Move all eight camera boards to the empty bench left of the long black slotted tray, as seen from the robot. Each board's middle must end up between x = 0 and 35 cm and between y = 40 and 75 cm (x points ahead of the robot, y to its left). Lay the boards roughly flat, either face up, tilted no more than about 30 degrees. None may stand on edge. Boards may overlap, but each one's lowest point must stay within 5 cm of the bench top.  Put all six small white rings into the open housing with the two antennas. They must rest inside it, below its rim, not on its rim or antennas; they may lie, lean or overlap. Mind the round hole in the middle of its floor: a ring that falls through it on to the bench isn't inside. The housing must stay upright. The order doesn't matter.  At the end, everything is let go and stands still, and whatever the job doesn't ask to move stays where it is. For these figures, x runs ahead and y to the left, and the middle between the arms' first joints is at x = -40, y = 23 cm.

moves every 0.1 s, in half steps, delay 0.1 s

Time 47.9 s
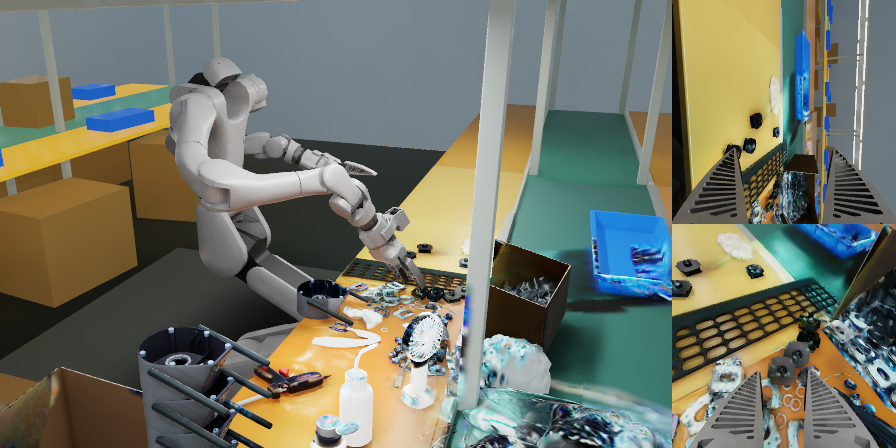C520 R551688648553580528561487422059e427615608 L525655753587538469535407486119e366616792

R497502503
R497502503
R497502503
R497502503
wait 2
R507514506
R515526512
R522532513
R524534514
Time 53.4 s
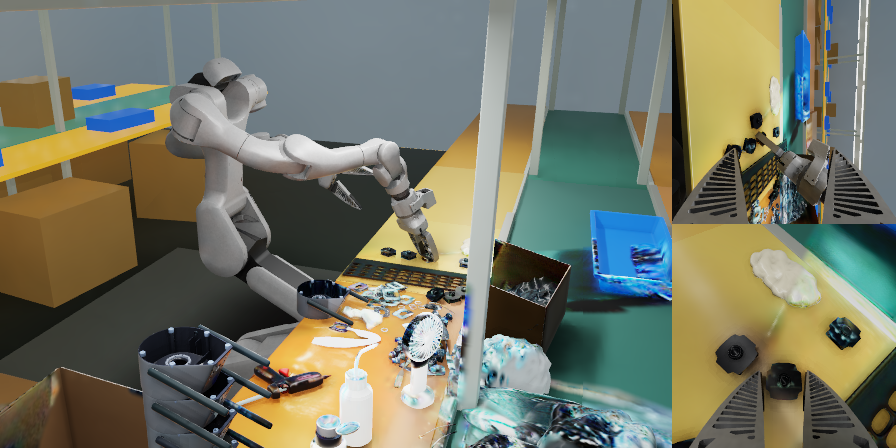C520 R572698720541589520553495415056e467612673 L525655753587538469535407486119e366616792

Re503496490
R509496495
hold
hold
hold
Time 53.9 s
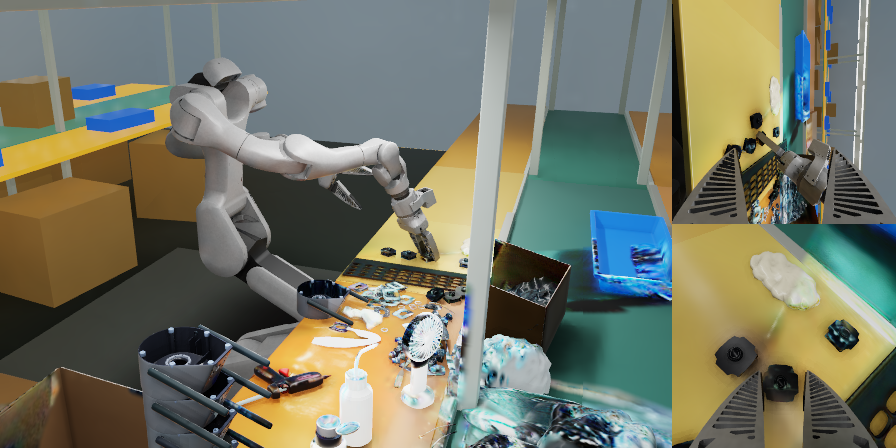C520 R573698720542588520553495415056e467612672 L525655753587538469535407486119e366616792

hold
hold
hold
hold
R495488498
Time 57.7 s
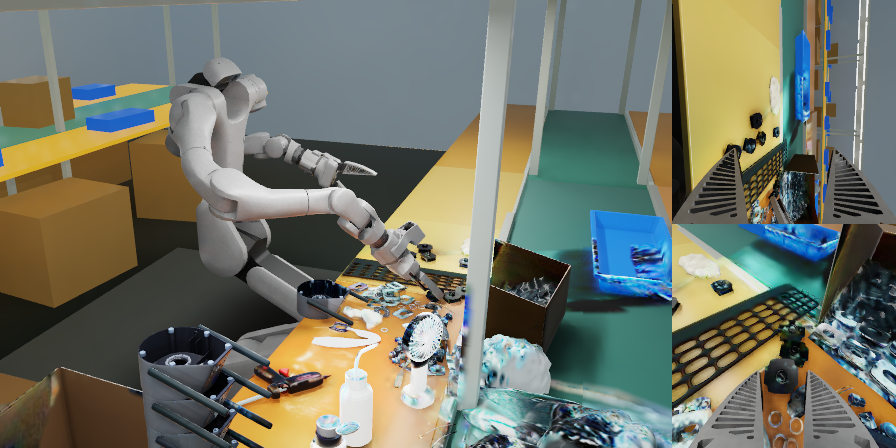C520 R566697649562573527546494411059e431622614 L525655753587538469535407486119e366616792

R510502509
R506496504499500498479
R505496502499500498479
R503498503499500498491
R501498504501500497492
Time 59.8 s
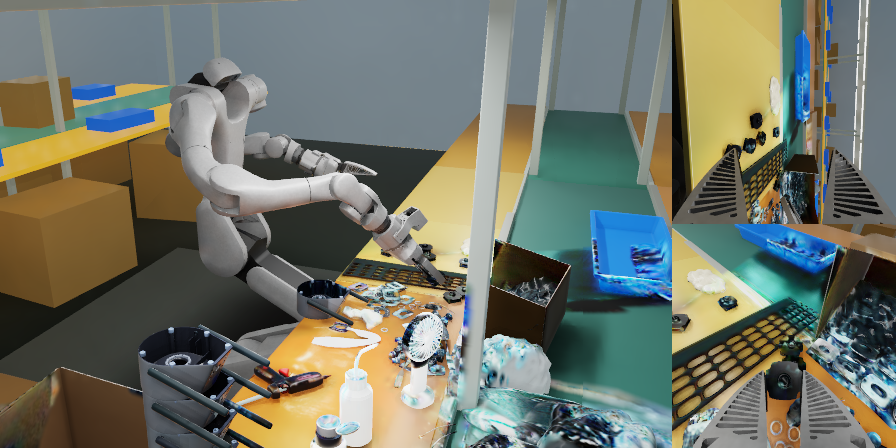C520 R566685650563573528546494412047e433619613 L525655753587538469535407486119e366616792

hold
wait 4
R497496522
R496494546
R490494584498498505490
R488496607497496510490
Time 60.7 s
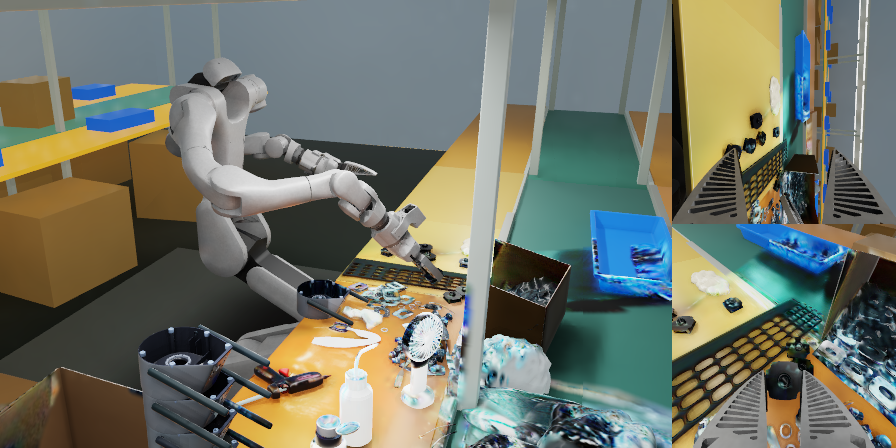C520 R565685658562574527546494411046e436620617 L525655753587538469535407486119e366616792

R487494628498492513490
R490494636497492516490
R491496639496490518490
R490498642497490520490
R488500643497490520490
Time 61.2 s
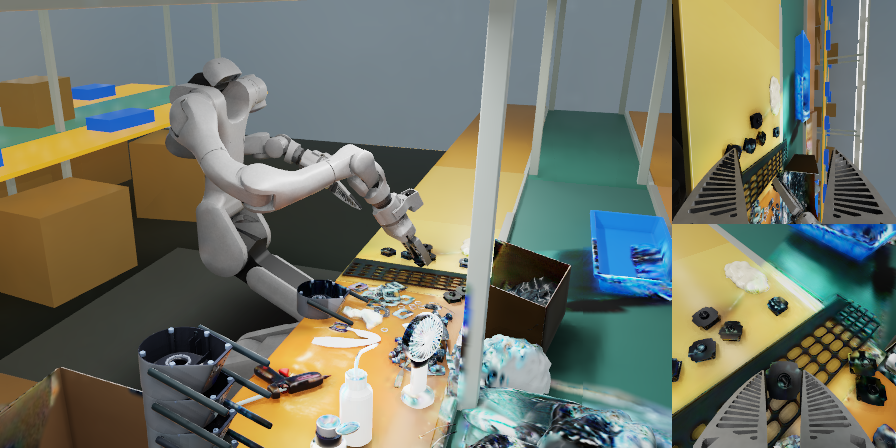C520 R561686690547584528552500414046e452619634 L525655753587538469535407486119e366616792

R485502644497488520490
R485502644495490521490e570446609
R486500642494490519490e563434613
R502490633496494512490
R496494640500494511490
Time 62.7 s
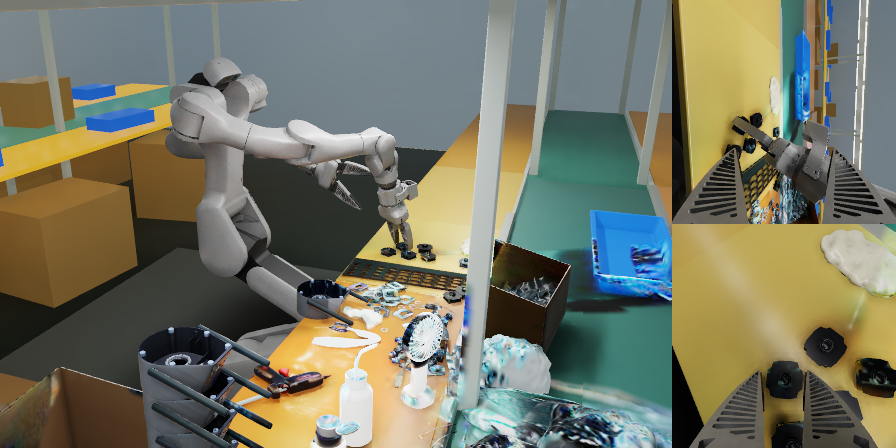C520 R553698744525593529559509420056e468606681 L525655753587538469535407486119e366616792

R509498497
R508496499
R504498501
hold
hold
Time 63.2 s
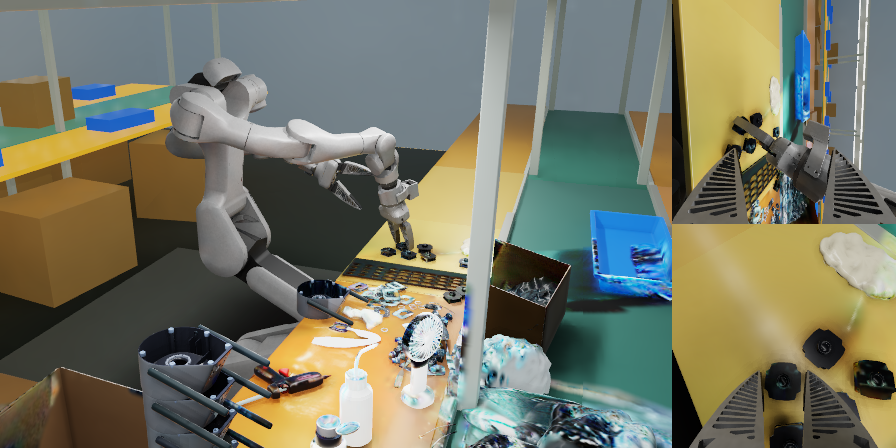C520 R554698744526592528559508420056e468605680 L525655753587538469535407486119e366616792

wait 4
R496486495
R492472490
R489458470500502500500
R490452450500504500500
R501466410501508497500e503510397
R512482381502512495500e494514372
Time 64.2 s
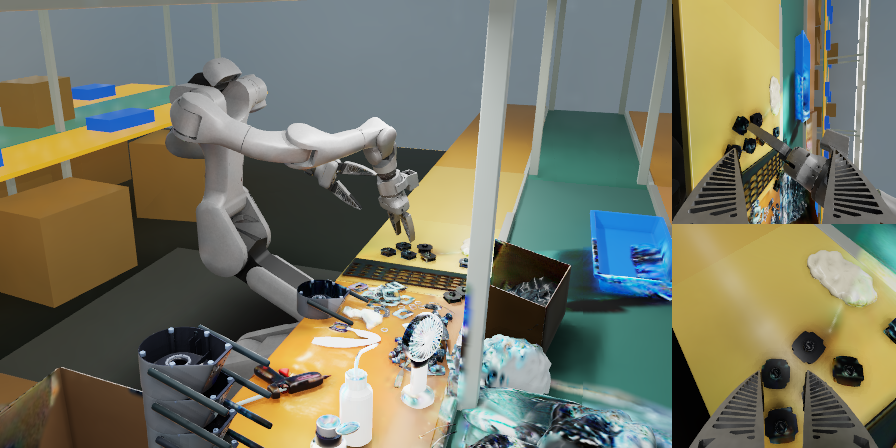C520 R553688736528592529557508418056e468607668 L525655753587538469535407486119e366616792

R532488354500516489500
R531492357502516489500
R525496363504518488500
R524498361504520488500
R524500361504518488500e449506402
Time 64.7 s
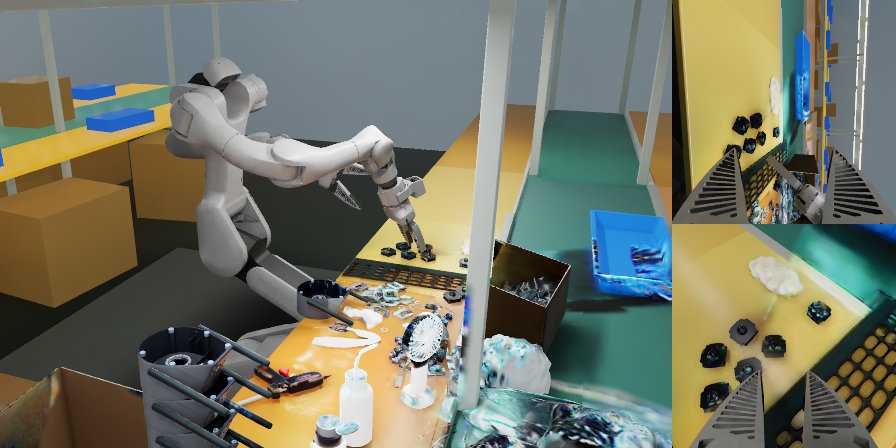C520 R561685701542587525546504411056e462611640 L525655753587538469535407486119e366616792

R524500361504518488500e448500410
R527494358502518487500
R524494361502518489500
R523496366503516490500
R523498366504514492500
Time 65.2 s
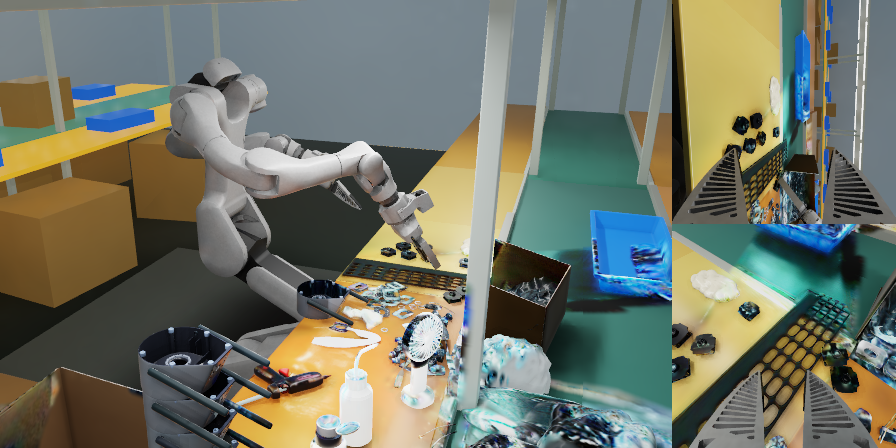C520 R568684668554582520533501406056e451611622 L525655753587538469535407486119e366616792

R524510385502510495500
R524524402501506497500
R518530444
R516530475
R508520497e505514513
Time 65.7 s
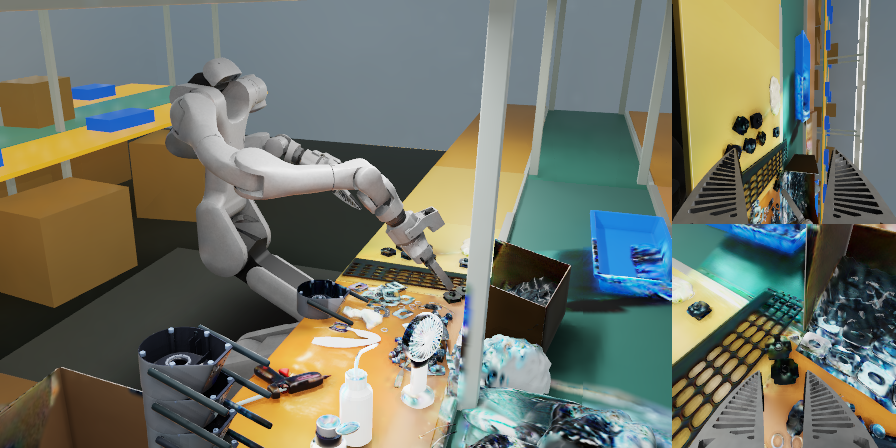C520 R574689648557580518529502404056e446611618 L525655753587538469535407486119e366616792

R501508504e501512508
R493508505
R492506503
R494504502
R496502499
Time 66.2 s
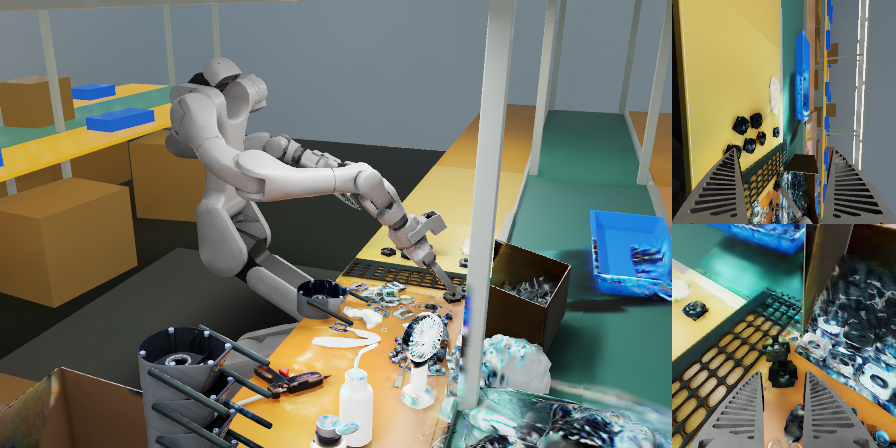C520 R574690648558580519529502404056e447612619 L525655753587538469535407486119e366616792

hold
hold
hold
R512522504496492501500
R524542508495486504500
R535536515498490501500
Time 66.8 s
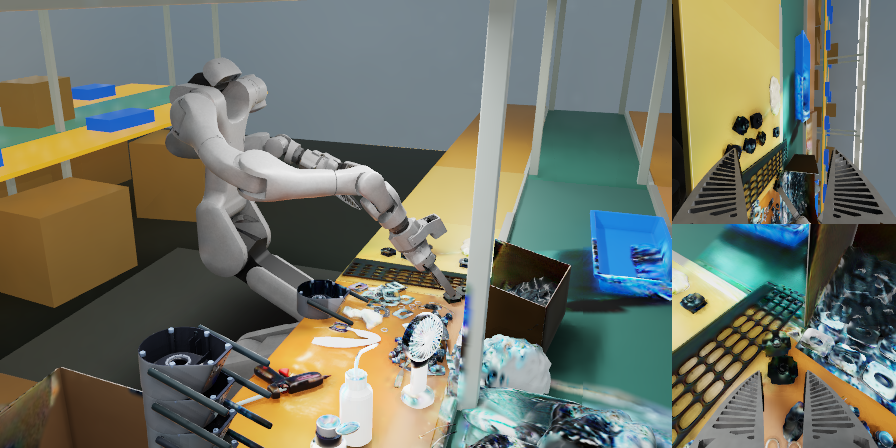C520 R575696649554582520534501406056e449612621 L525655753587538469535407486119e366616792

R539524513
R523516511
R511504507
R505498502499500498480
R504498501499500498480
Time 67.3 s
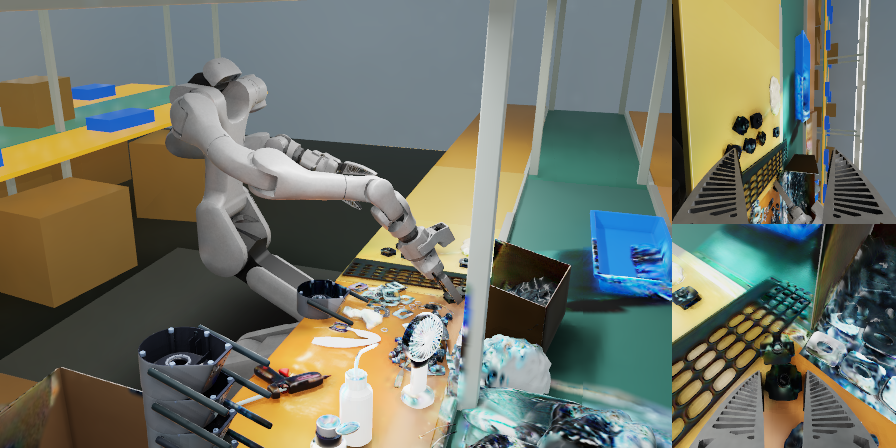C520 R579699650555581521535501406047e454613627 L525655753587538469535407486119e366616792

R503498501499500498490
R503500501500500500490
R502500499500500500490
R500486500
R498472501
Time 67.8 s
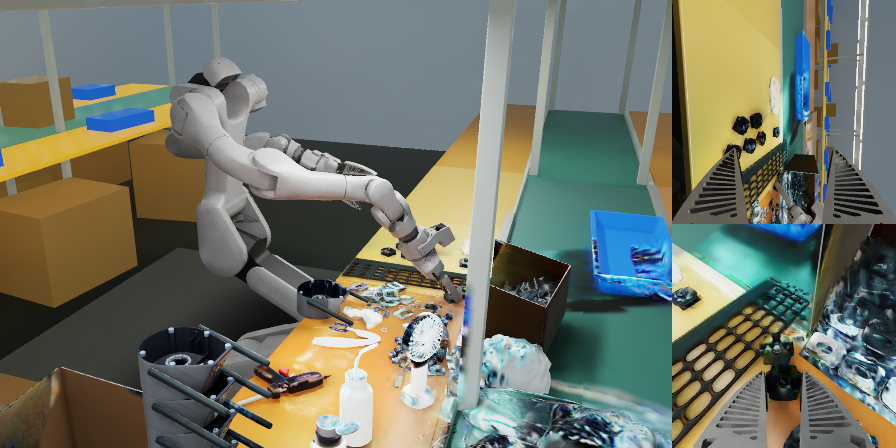C520 R580698651555581521535500406046e453612626 L525655753587538469535407486119e366616792

R496454495
R497442492
R497450492
R497462492
R498478494
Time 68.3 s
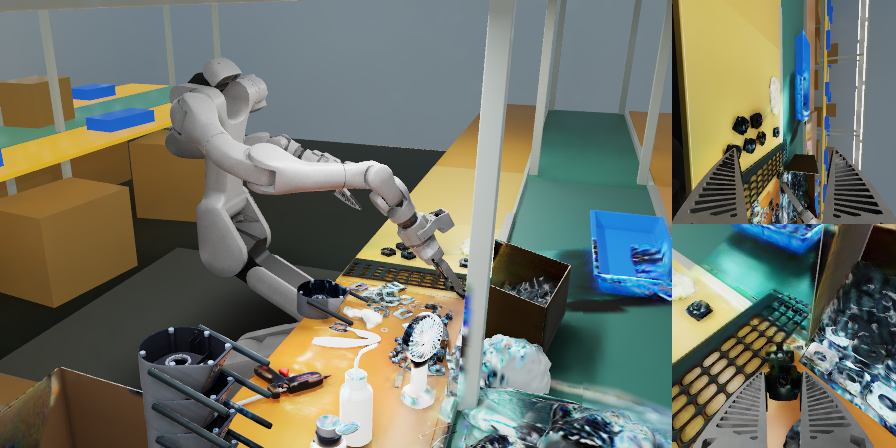C520 R579688651555581521535500406046e453609623 L525655753587538469535407486119e366616792

R501490496
R501496496
R501496496
R501496497
R501496497
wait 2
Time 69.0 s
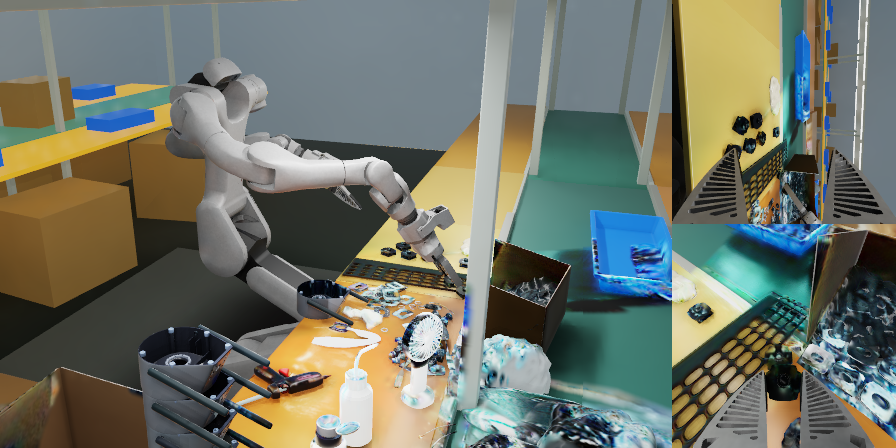C520 R579687650555581521535500406046e454608623 L525655753587538469535407486119e366616792

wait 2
R503496525
R505492547
R506494585500502500490
R506500609502504499490
R504508633502502499490
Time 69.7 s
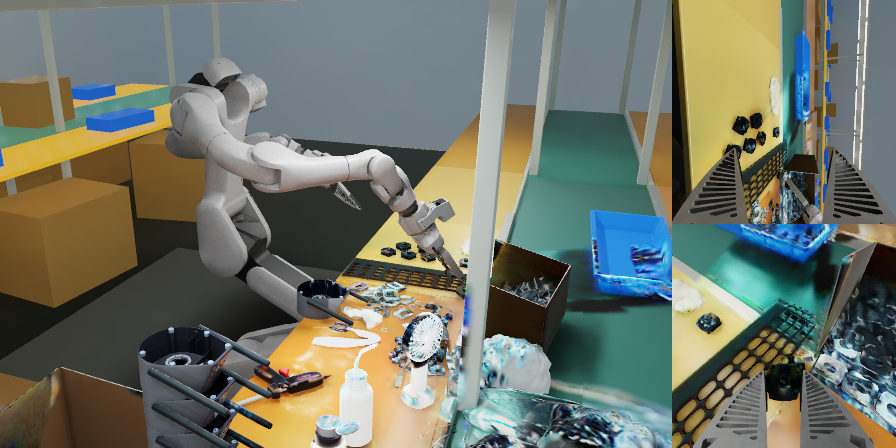C520 R581684664557580519532500405046e457610630 L525655753587538469535407486119e366616792

R505512641501504497490
R504512650501504497490e520544595
R504514650504506499490e517540605
R500522651503506501490
R504516650504506499490
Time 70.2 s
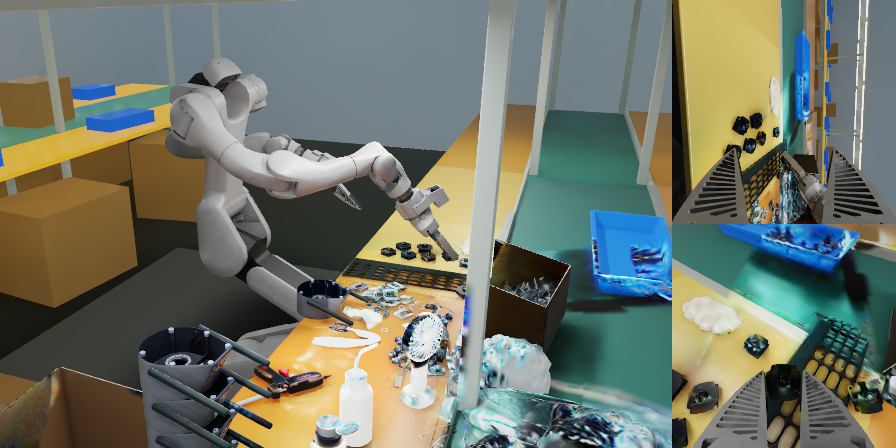C520 R584686697559579515526499403046e462617651 L525655753587538469535407486119e366616792

R510508650503506497490
R509510648503504497490
R508524627
R508536604
R506538562
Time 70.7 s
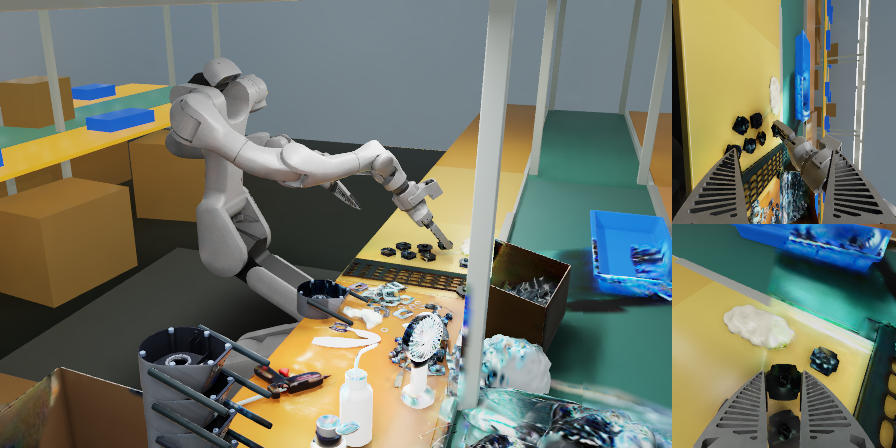C520 R586692728561578514522501403046e464617675 L525655753587538469535407486119e366616792

R505536532
R505528507
R501516504
R503506501499502498514
R501504502500502500510
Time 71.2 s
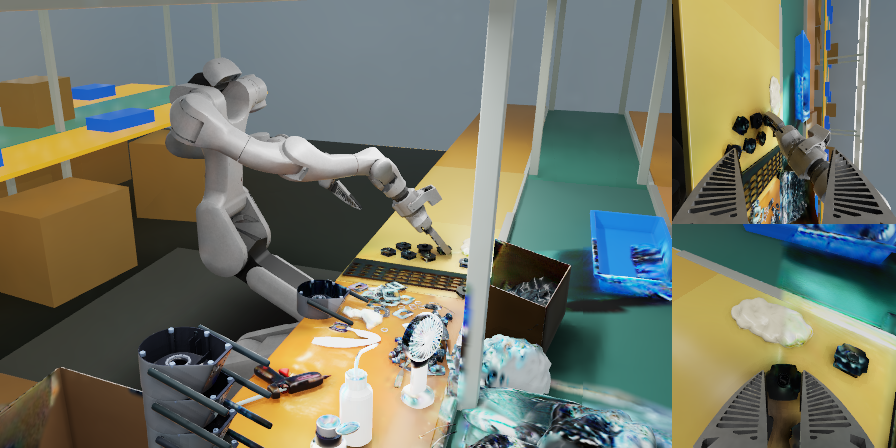C520 R586697732561578514522501402049e463615683 L525655753587538469535407486119e366616792

R501502502500500500506
hold
hold
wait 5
R490490497
R481478494
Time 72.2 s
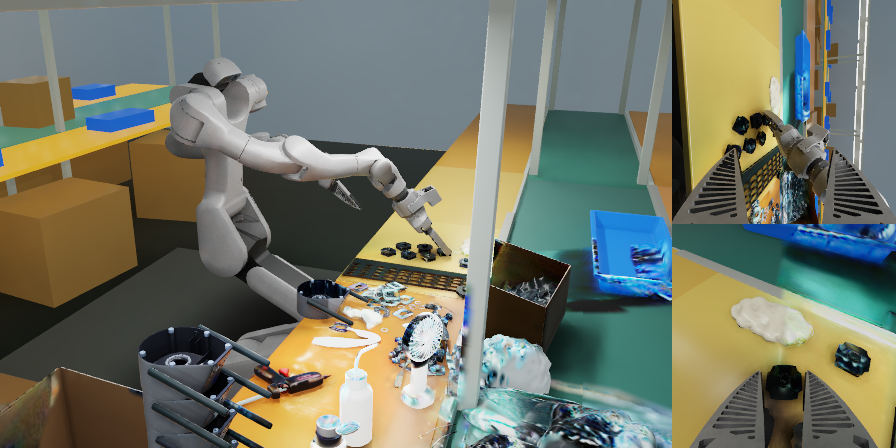C520 R587696732562577514522500403055e462616681 L525655753587538469535407486119e366616792

R471470468501504502500
R469462445501506502500
R477474402501512504500
R485490371503520503500
R491498354503524503505
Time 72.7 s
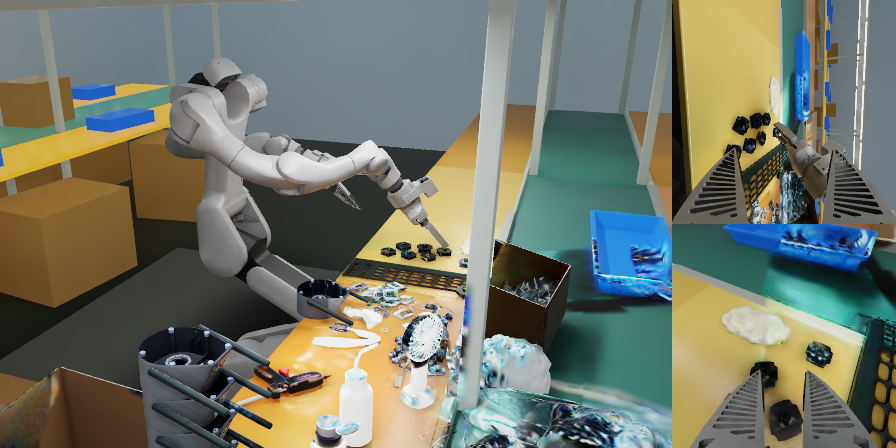C520 R582686715563577510513502401055e460622667 L525655753587538469535407486119e366616792

R490504357504526505505
R491502354504526505506
R490502357503526503500e477522466
R492502356503526503500e478518470
R487510366504522505500
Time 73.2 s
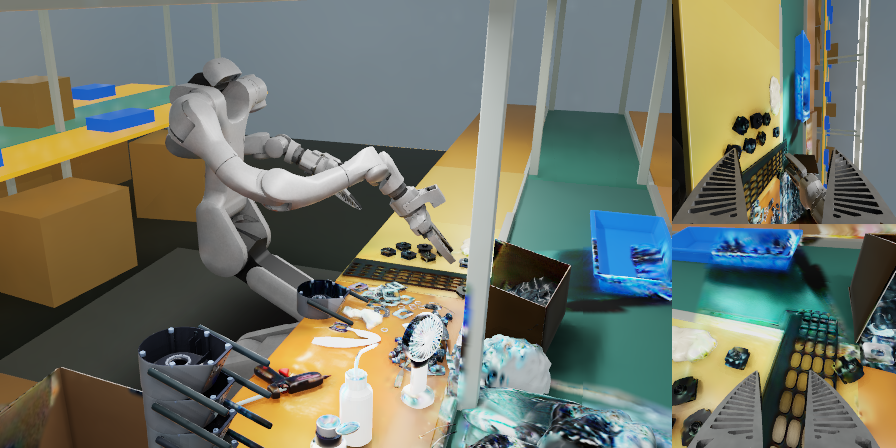C520 R582684679563578499489507401062e456627654 L525655753587538469535407486119e366616792

R493512377501514504500
R498518390501510502500
R505526426
R511528455e504496501
R506518483e505498509
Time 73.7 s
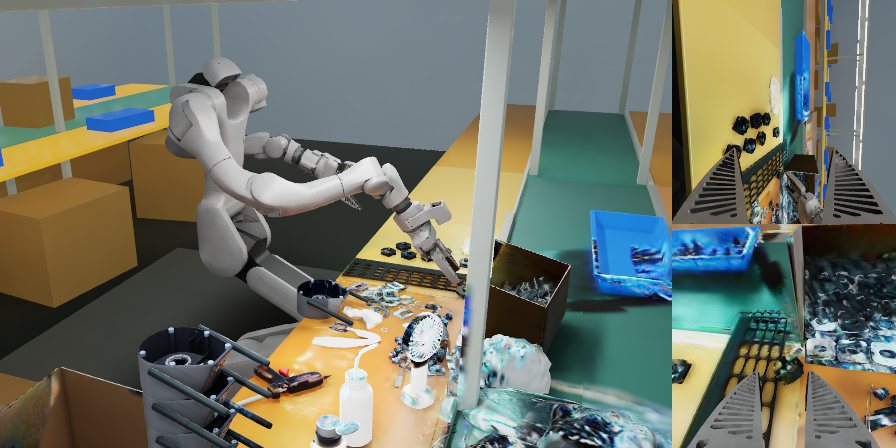C520 R583688656562578494481507402062e453628647 L525655753587538469535407486119e366616792

R498510501
R494506502
R496504501
R496504501
R496504499
R497502499
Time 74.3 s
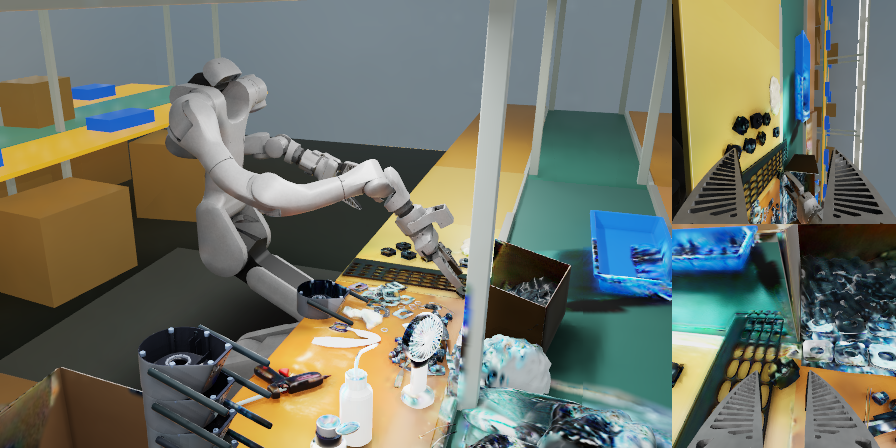C520 R583689657562579494481508402062e454627647 L525655753587538469535407486119e366616792

hold
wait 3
R515520499504500499500
R528540496508500497500
R534540494
R533530497
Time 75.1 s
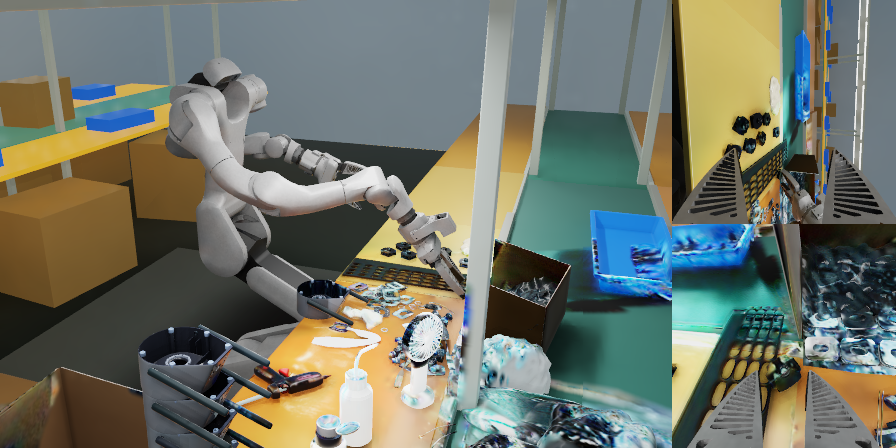C520 R587697656562579497481511402062e455627648 L525655753587538469535407486119e366616792

R523512500
R513500502
R508496499499500498477
R504496501500500500477
R504496501500500500489
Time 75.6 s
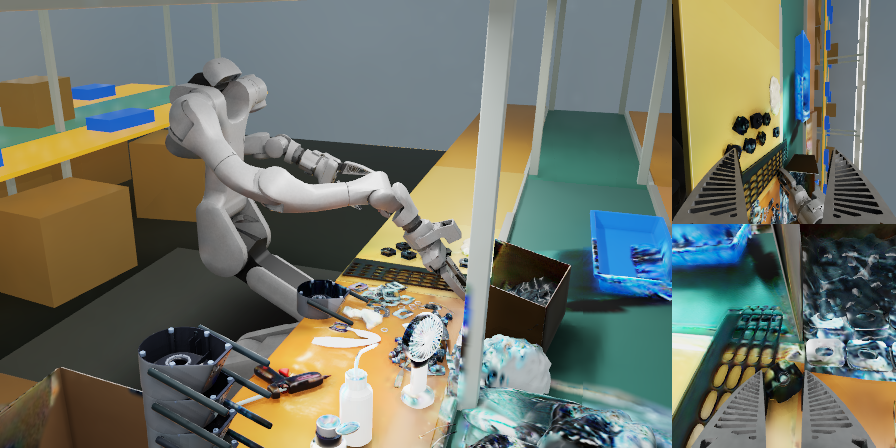C520 R589699655562579497481511403050e457625650 L525655753587538469535407486119e366616792

R505496502499498498489
R503498503499498498489
R501484497
R499470496
R496456499
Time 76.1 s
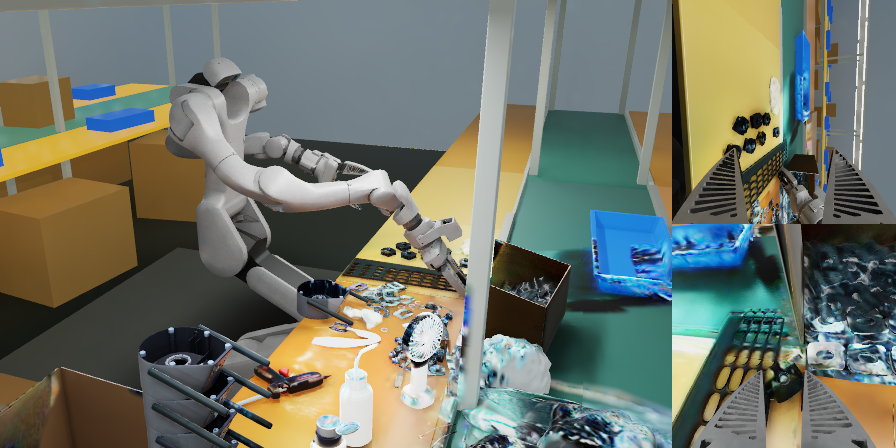C520 R590695656562578497482511402050e457624650 L525655753587538469535407486119e366616792

R494450500
R494456500
R496464499
R497480499
R499492498
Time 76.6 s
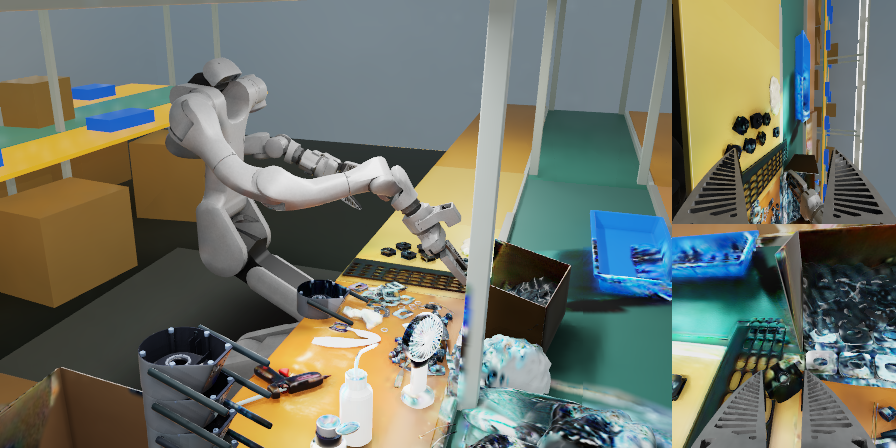C520 R588686656562578497482511402050e457624648 L525655753587538469535407486119e366616792

hold
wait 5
R501496525
R500492551500502500490
R499494596502504499490
R498498622504506499490
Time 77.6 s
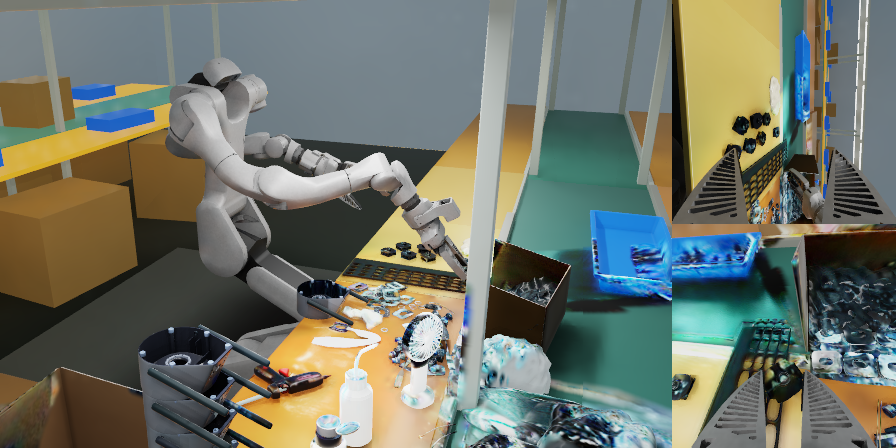C520 R588685664562578495479510403050e458624654 L525655753587538469535407486119e366616792

R496504646506508500490
R494510653506510500490
R491516657506510498490e491504616
R492518654506510498490e490492619
R489534645506506500490
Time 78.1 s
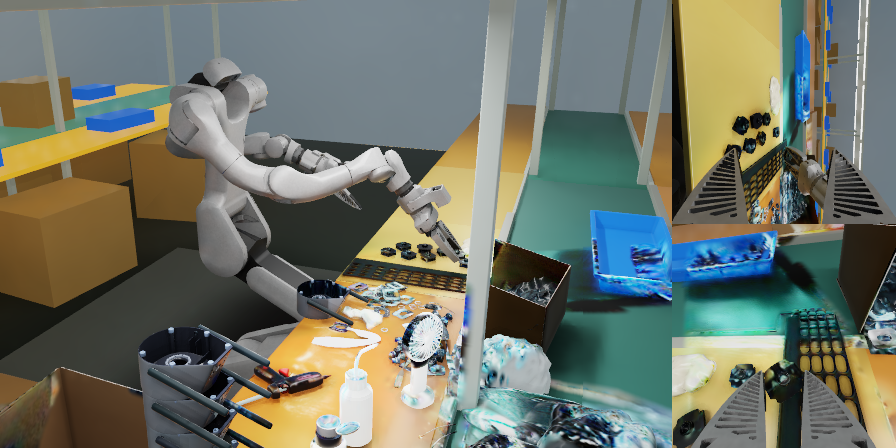C520 R588686698563578492471514405050e458625675 L525655753587538469535407486119e366616792

R493542620
R496546570
R499542532
R501530508
R502516506
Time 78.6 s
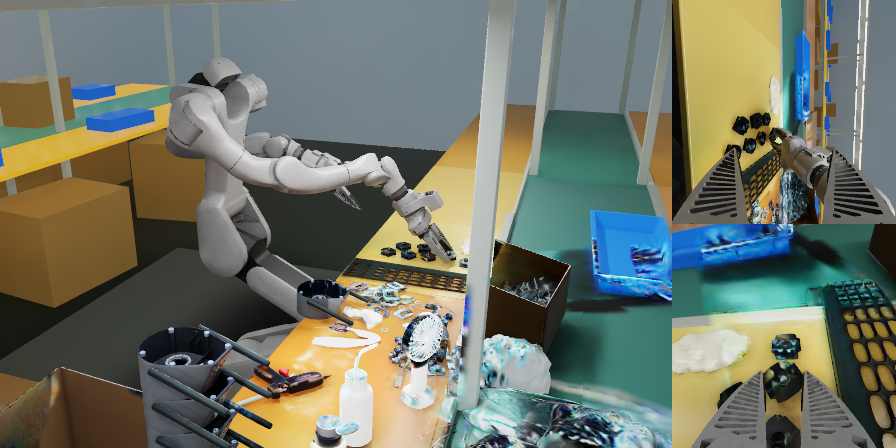C520 R586697714562578492470515406050e457622689 L525655753587538469535407486119e366616792

R501506504500500500514
R501500504500500500511
R503498503499500498508
R501498504
hold
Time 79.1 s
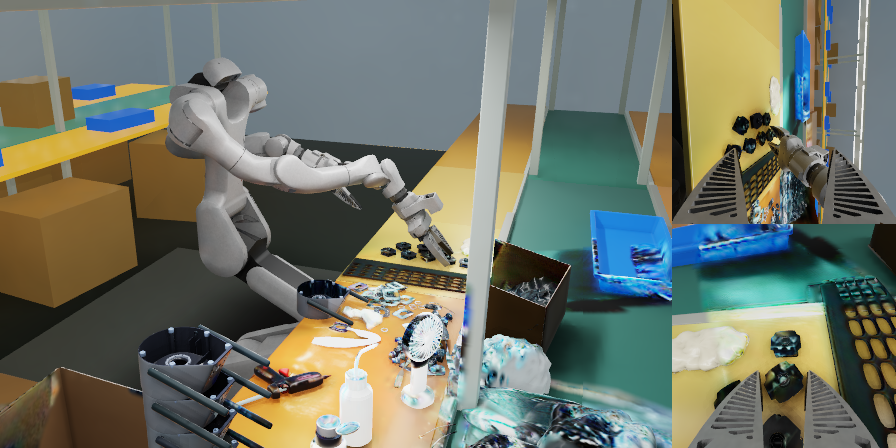C520 R587697714562578492470515406060e457621689 L525655753587538469535407486119e366616792

hold
hold
hold
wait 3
R492488503
R482476502
